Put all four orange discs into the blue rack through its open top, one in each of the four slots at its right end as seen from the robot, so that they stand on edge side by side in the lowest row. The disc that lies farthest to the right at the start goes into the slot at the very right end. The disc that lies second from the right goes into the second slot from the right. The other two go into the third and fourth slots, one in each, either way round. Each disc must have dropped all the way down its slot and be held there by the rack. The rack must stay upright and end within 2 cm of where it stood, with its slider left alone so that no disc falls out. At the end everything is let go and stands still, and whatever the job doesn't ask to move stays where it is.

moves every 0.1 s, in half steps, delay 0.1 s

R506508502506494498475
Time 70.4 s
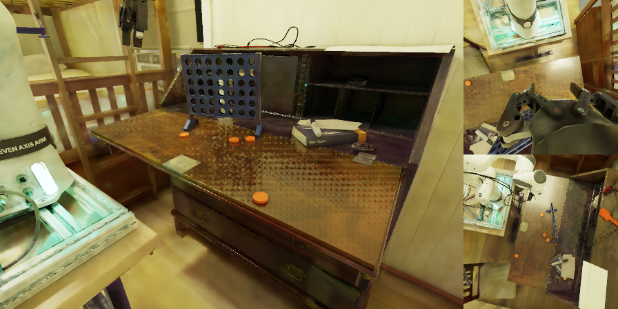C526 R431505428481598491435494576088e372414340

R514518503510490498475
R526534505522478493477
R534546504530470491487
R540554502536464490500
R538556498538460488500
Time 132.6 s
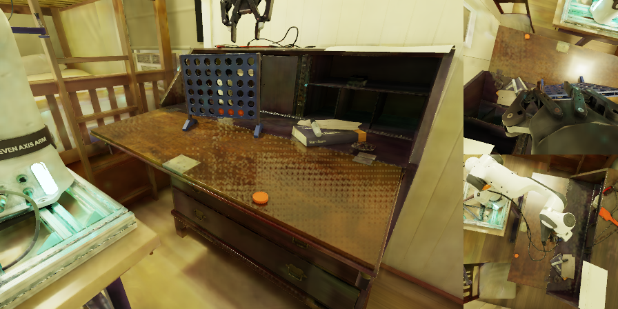C526 R511500421496597475408506538063e411415377

R488548412531512479500
R490548416529512479500
R492550418531512479500
R492552418531512479500
R495550424531510479500
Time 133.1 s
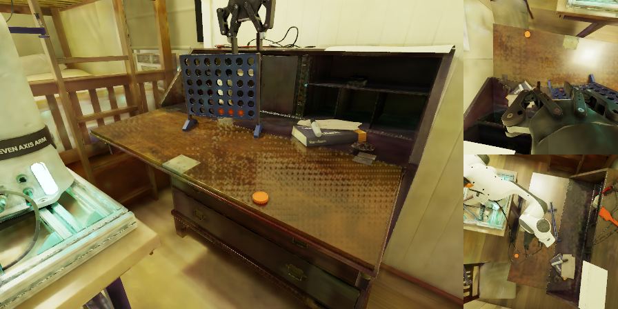C526 R512508402508599492413510549063e399411361

R495554424531510479500
R495554426533508479500
R495554430531508479500
R497556430531508479500
R499556430531510477500
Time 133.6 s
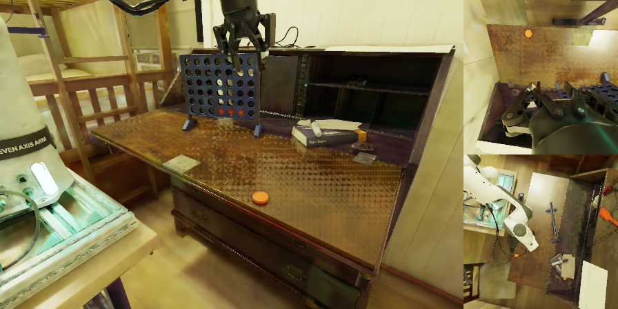C526 R513517387520598508419512558063e392411351

R501556432531508479500
R501558430529508477500
R503558430529510477500
R503558436527510477500
R505560438527510477500
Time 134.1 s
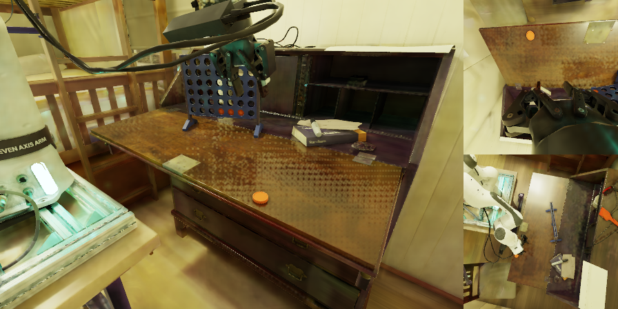C526 R514527373533592523426509567063e392412345

R507562438527508477500
R507560440525508477500
R505562440527508477500
R505566442529510477500
R506566448531510477500
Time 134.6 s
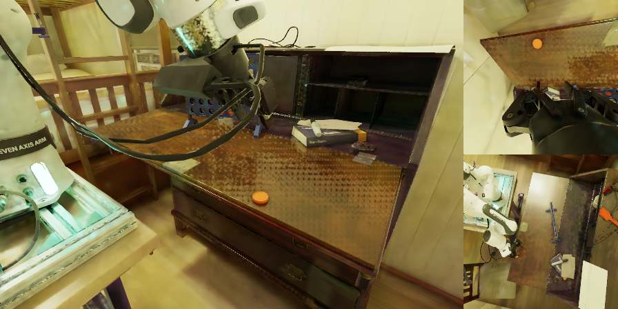C526 R515539360545583532433508574063e398417330

R506568456533510477500
R508564462531508477500
R513556467527508477500
R515548471521506479500
R517536477515504481500
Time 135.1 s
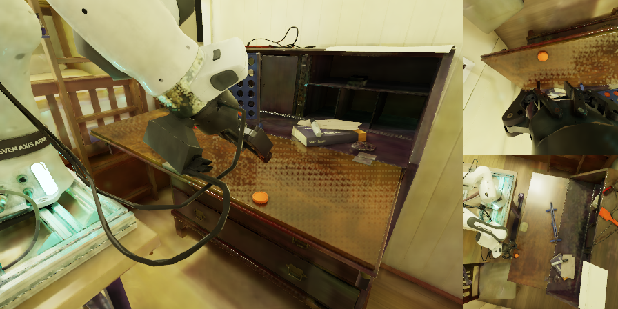C526 R514550351555572542439500579063e398435303

R519530479509504484500
R521526475505504486500
R519524473503504486500
R517524471501504488500
R515526471499504488500
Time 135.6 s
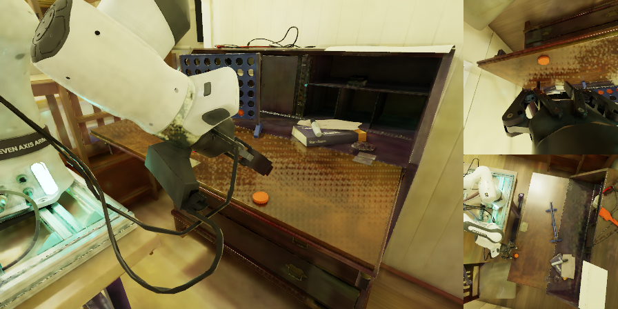C526 R515554350560565547441496580063e395448292

R513526469500504490500
R511526469500504490500
R511520471498502490500
R509516474496502492500
R509512476494502492500
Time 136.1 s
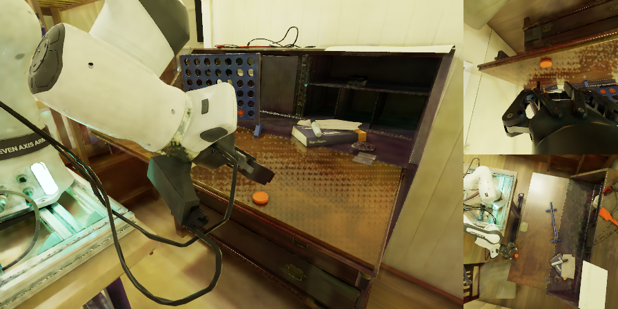C526 R516557348563561549442494581063e394456287

R507512476492502494500
R505512476492500494500
R505512476492500494500
R503512480494500496500
R503508488
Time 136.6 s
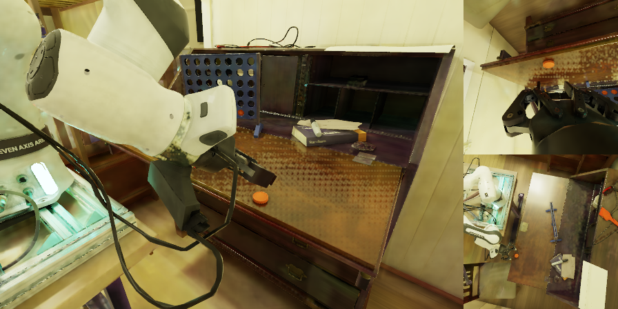C526 R517557347564560548442496582063e393458287

R502504494
hold
hold
hold
hold
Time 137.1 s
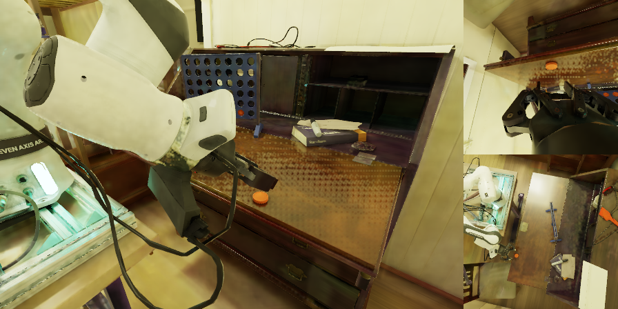C526 R517558345565560547442498582063e393459286

R500514502
R502526504
R502538506
R506542508
R508534510
R510528508
R508524506
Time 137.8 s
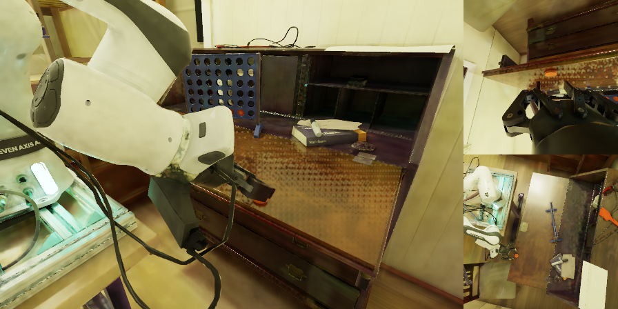C526 R516564346564561547442498582063e394464284

R508522504
R506516502
R506516502
R506518502
R506516502
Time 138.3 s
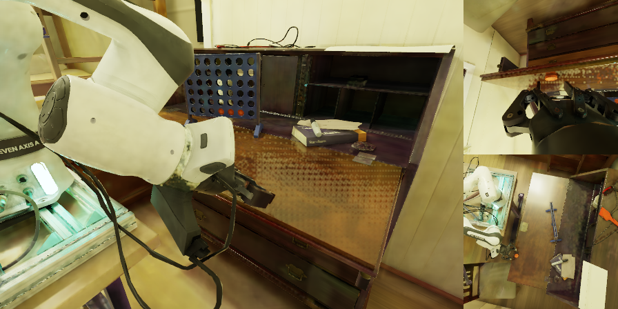C526 R517567346565560547442498582063e395468283

R506514502
R506512504
R506510502
R506506502
R506504502
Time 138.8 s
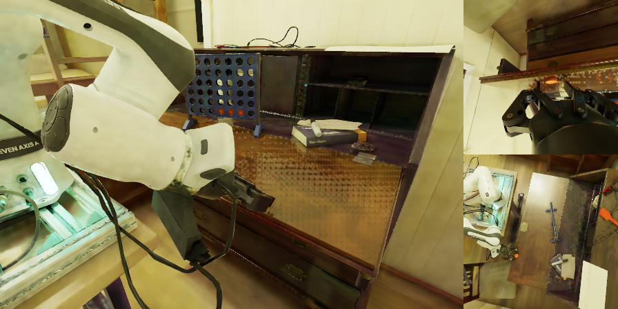C526 R517569346565560547443498582063e396469282

R506504502
R506504502
R504504502
R504502502
hold
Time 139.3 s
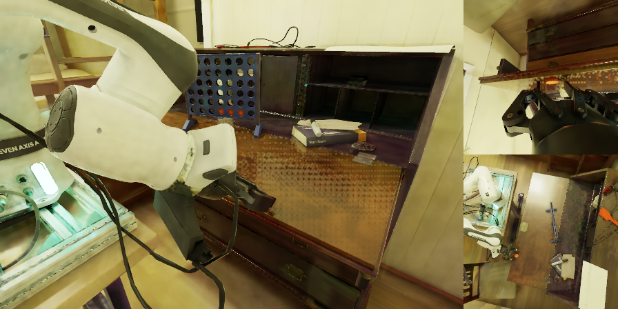C526 R517570346565560547442498582063e397470282

hold
hold
hold
hold
R498500498500500500460
R498500498500500500460
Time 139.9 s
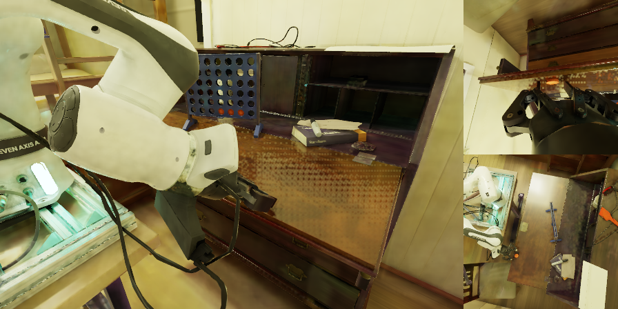C526 R518570346565560547442499582061e397470282

R498500498500500500460
R498498500500500500460
R498498500500500500460
R498498500500500500469
R498498500500500500470
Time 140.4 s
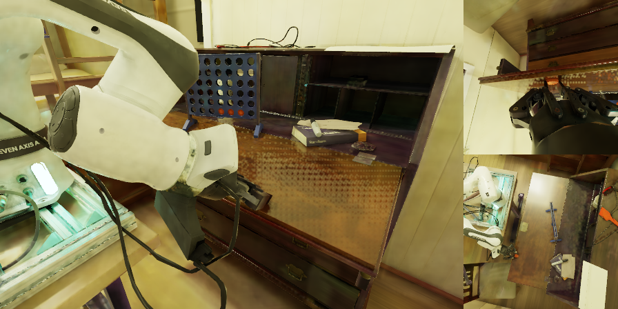C526 R518570346565560547442499582030e397470282

R498498500500500500470
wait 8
R498478508
R499458516
R498424540492494506490
R495400560483488515490
R487390579473482523490
R482392591463476532490
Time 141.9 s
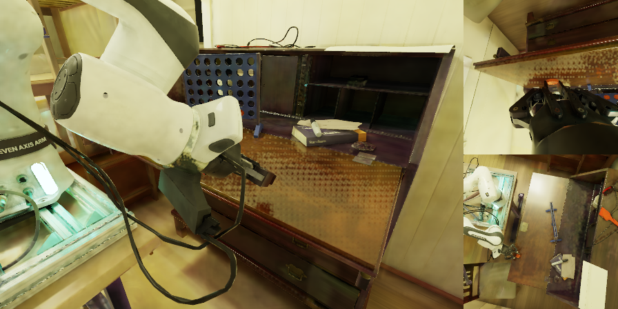C526 R520558351565559548440501580030e397462287

R476404597458474536490
R474414593452474538490
R472426583446476540490
R473442565446480538490e477328791
R473482533454488536490e484386733
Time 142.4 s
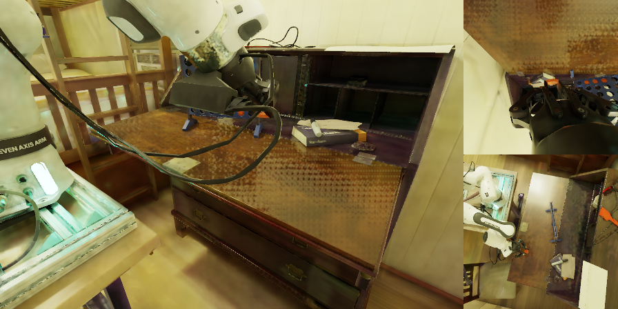C526 R520534372552569550427505569030e401428312

R478488541456490536490
R487472557461488534490
R496436580463484532490
R502418596465482530490
R504412600465482530490
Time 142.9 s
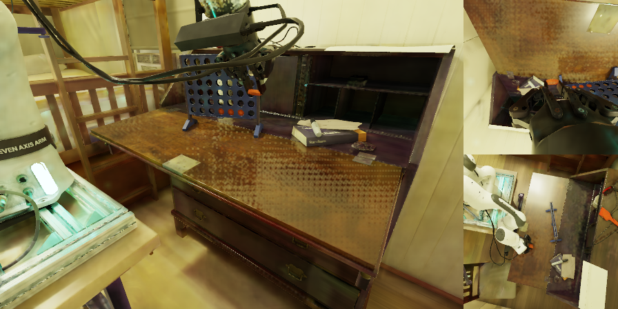C526 R516524386532589532417510555030e395412345

R507414602465482528490
R509418606463484528490
R511422610461484528490
R513436608463484524490
R517446605467486521490
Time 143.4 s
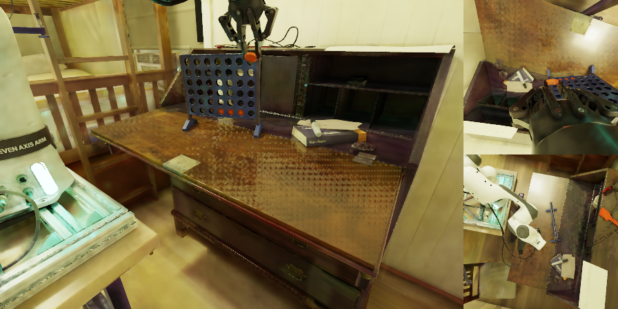C526 R515508404516597520409506542030e396411352

R516456597469488519490
R516468591475492515490
R514474585479496513490
R512482580484498509490
R507484572486500509490
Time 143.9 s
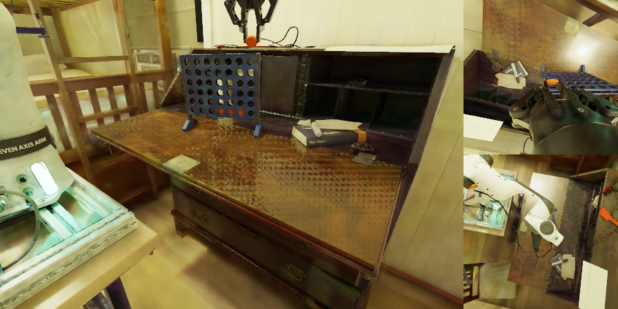C526 R516500421505600506405503531030e404412366

R503486564490502506490
R500490548492504506490
R498500540496504506490
R496506534498504506490
R492512534498504504490
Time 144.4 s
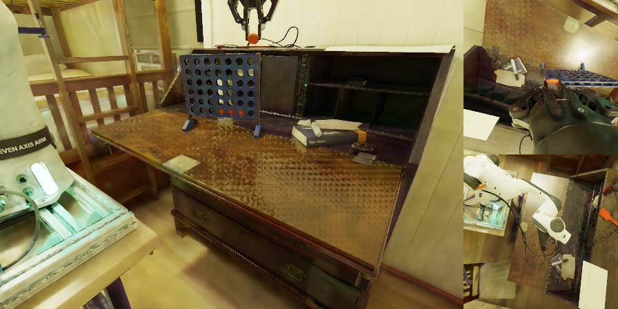C526 R517499427504600501404503529030e408414372

R490514536498504504490
R490514538500504504490
R492516540500506504490
R494514538502506504490
R496510536502506502490
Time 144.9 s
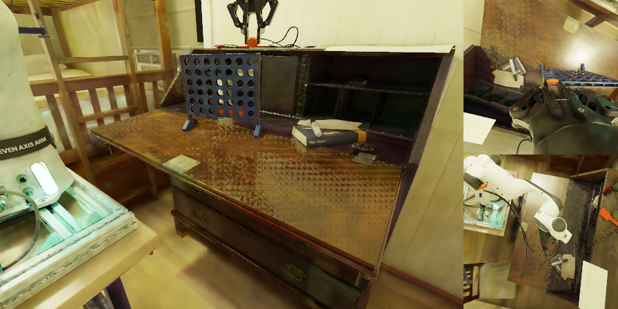C526 R517501429503600500404503529030e409414374

R496504534
R496500534
R495500532
R495500532
R497500528
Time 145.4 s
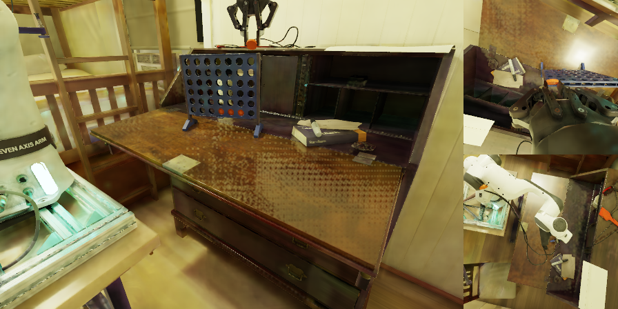C526 R517502430502600500404502530030e409414374

R499500520
R502500510
hold
hold
R500500496
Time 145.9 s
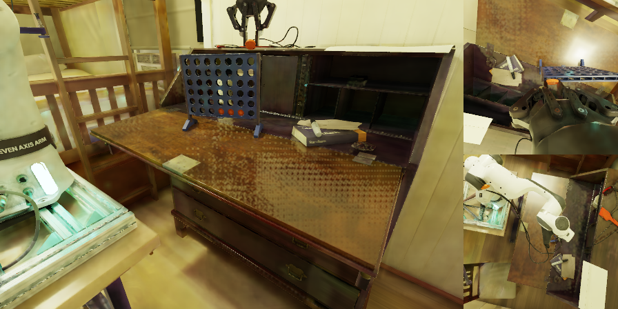C526 R516502434502600501405502531030e410415376

R500498494
R498500494
R498500494
R498500494
R498500494
R498500496
R498500496
R496500498
R496500498
R496500498
R496500498
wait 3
R496506496
R496514494
R496514494
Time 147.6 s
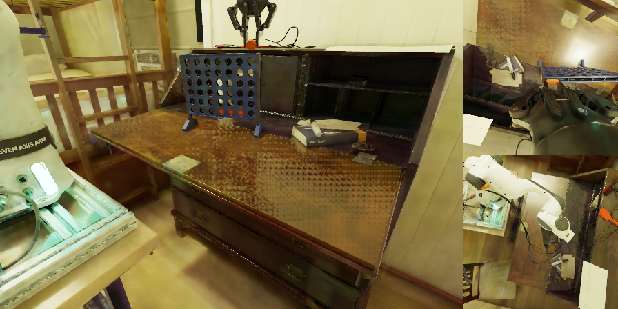C526 R516502433502600500405502531030e410415376

R496516494
R498518494
R500518496500498500490
R502518498498498500490
R504514500488498503490
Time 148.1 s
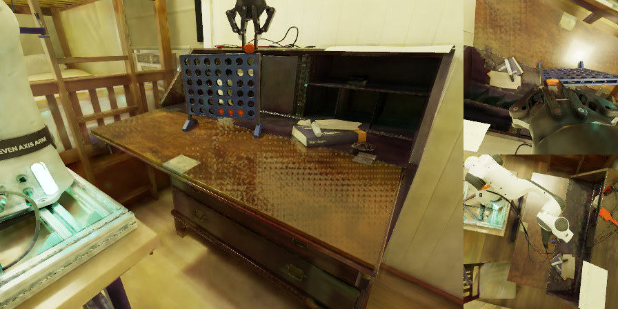C526 R515505432500600500405500532030e410415376

R506514502476498505490
R508510504466498508490
R514508507458498510490
R516508509452500508490
R521508511450502508490
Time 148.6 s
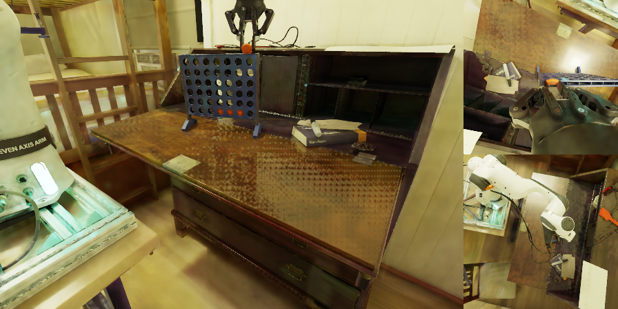C526 R513505431494599488405498530030e413417381

R522508509452502506490
R522506509454502506490
R522506507466502502490
R522506507476502499490
R520504505484504497490
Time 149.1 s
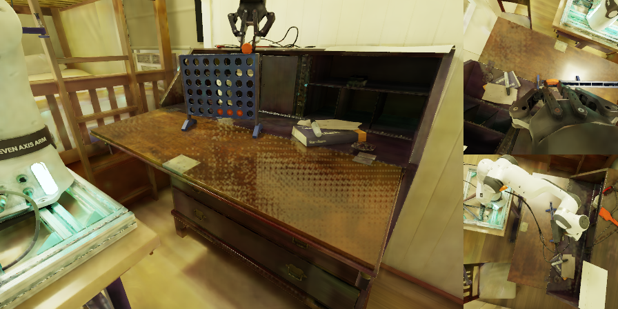C526 R513506432488594468405497530030e419424393

R516504503490504496490
R516504501492504494490
R516502501494502494490
R514502501494502494490
R512502501496500496490
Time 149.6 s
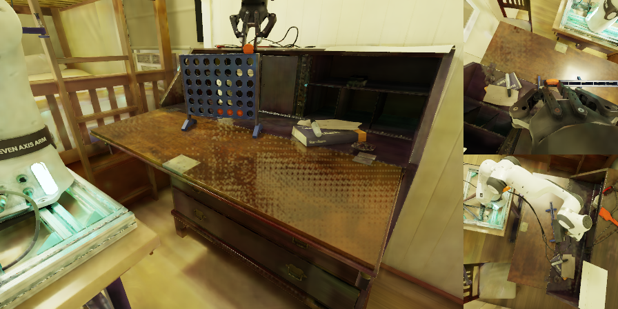C526 R515506432487592464405499531030e421426396

R508500502
R504500500
hold
hold
hold
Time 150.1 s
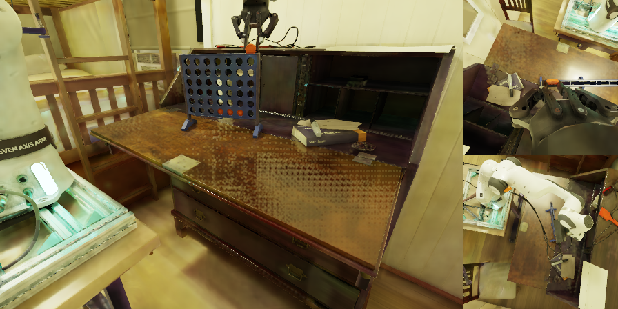C526 R516506433489592462405501531030e422427397

hold
R498498500500500500519
R498496500500500500519
R498484500500500500519
R498470500500500500512
R496434502
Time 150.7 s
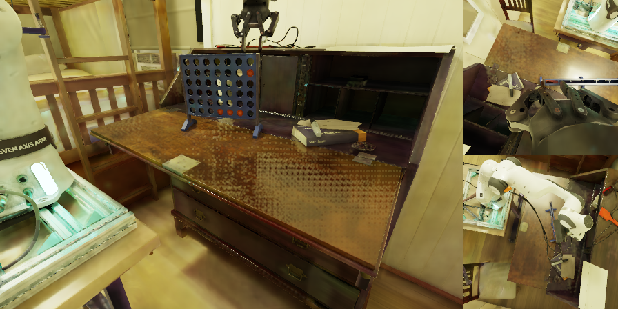C526 R516506433489592462405501531048e422427397

R496404504
R498386510
R501380514
R502414508
R506452504
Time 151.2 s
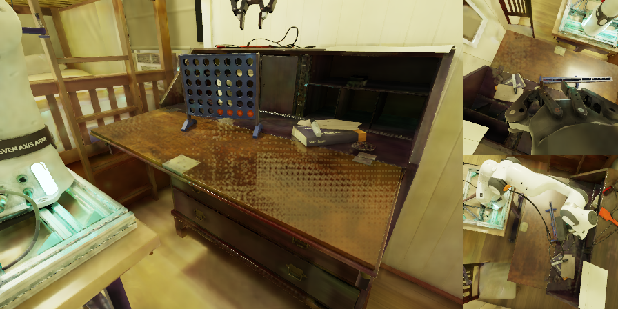C526 R516492434489592462405502532049e422427397

R508486502
R508502500500496504500
R506506498500496506500
R504502498500496506500
R504500498502496504500
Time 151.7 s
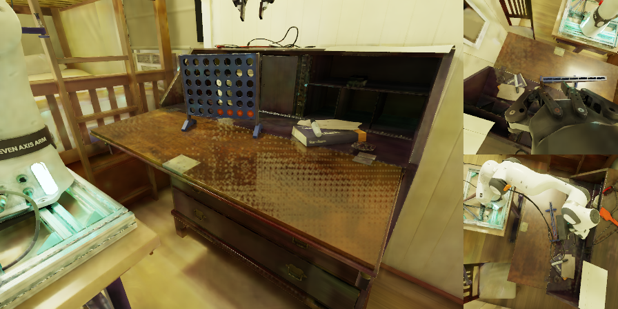C526 R516486435490592461405503532049e423428397

hold
R498498504
R496498504
R496500504
R496500502
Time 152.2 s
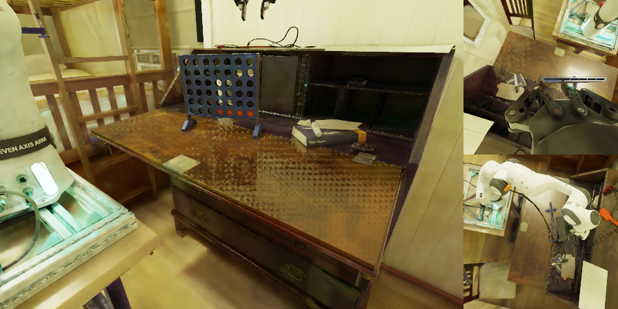C526 R517486435489592462405501531049e424429398

hold
hold
hold
hold
hold
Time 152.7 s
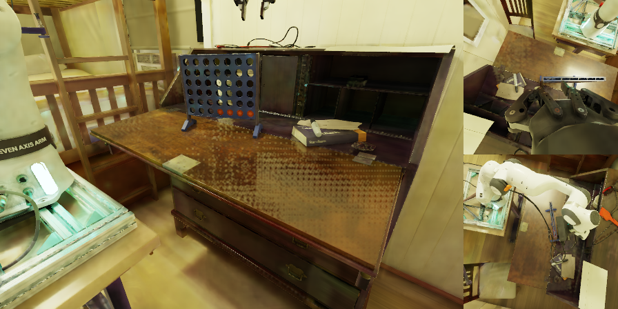C526 R517486435489592462405501531049e424429398

hold
hold
hold
hold
hold
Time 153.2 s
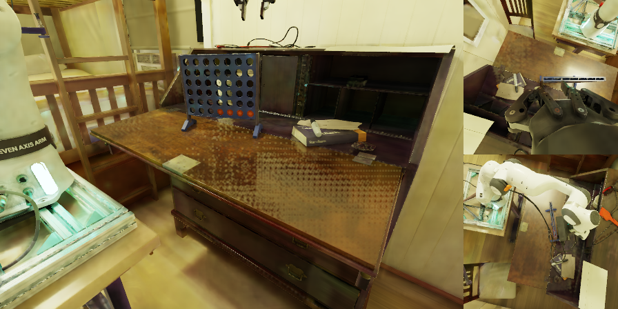C526 R517486435489592462405501531049e424429398

hold
hold
hold
hold
hold
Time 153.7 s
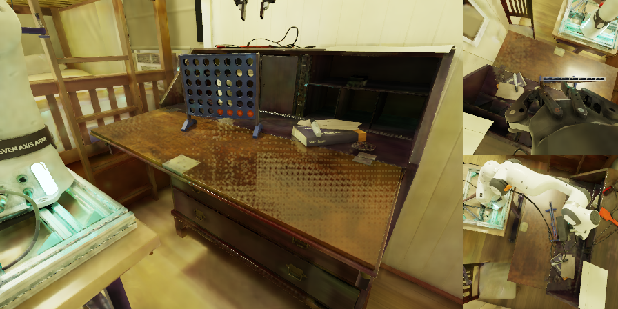C526 R517486435489592462405501531049e424429398

done
